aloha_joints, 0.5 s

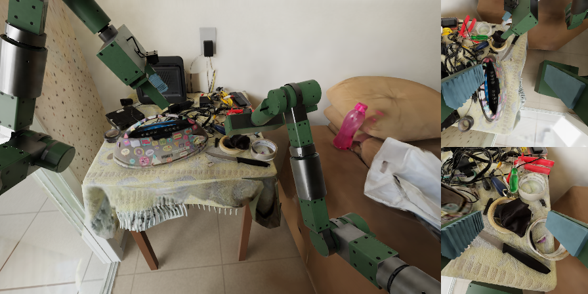R joints 151 -105 -103 -83 -2 103 8, 714 -73 98, 66 14 -74, 21 -98 0, 86. L joints -164 -88 118 -93 -69 119 6, 613 147 282, 12 -49 -86, -97 -24 0, 86. Torso joints 568. Base. Head 0 40. Camera 135 1 509, 77 0 -64, 1 -100 0
[-2.869, -1.528, 2.055, -1.617, -1.209, 2.080, 0.111, 1.00, 2.639, -1.839, -1.802, -1.445, -0.039, 1.800, 0.142, 1.00, 0.568, 0.000, 0.000, 0.000, 0.000, 0.696]

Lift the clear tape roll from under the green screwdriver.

[-2.869, -1.528, 2.055, -1.617, -1.209, 2.080, 0.111, 1.00, 2.639, -1.839, -1.802, -1.445, -0.039, 1.800, 0.141, 0.99, 0.568, 0.023, -0.010, 0.000, 0.000, 0.695]
